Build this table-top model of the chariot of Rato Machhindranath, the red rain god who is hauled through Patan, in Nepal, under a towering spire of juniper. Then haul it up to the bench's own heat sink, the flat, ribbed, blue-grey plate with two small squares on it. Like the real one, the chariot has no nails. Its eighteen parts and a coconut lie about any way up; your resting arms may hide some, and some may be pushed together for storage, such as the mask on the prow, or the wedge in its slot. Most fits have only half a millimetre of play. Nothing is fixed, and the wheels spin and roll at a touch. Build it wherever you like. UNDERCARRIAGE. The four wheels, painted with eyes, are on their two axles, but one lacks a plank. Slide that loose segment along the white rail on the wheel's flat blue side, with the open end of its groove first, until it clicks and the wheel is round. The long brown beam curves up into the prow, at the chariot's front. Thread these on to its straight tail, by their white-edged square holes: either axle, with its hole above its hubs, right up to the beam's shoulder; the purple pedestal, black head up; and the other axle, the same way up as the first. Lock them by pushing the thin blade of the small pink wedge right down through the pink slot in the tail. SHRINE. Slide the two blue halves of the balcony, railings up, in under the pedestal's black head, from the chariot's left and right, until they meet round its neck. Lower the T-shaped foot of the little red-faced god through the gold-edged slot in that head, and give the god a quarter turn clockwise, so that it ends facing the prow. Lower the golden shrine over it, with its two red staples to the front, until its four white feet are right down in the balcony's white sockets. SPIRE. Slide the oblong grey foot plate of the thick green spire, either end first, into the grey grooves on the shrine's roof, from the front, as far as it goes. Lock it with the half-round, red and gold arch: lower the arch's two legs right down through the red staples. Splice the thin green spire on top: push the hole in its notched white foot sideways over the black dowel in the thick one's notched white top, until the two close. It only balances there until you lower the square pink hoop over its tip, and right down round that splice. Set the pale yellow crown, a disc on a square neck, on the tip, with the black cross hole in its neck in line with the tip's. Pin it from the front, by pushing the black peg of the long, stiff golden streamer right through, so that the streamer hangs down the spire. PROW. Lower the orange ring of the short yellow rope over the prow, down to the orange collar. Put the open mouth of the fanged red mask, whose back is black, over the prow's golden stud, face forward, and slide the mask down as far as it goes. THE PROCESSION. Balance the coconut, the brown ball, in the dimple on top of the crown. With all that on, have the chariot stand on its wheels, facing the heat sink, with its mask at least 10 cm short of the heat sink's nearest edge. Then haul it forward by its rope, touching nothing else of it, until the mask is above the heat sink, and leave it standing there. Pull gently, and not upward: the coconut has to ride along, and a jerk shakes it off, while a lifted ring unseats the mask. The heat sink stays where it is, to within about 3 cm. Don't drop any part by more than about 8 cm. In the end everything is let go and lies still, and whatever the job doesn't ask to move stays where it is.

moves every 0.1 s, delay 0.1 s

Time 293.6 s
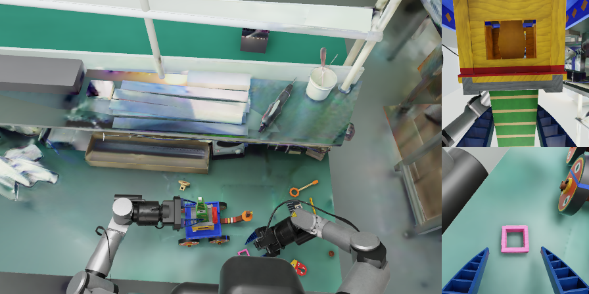C563 R537831295435571472460500592067e609730279 L489785324596526508492501600045e412751257

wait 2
R497506498
R493510497500500499500
R489515494
R487517493
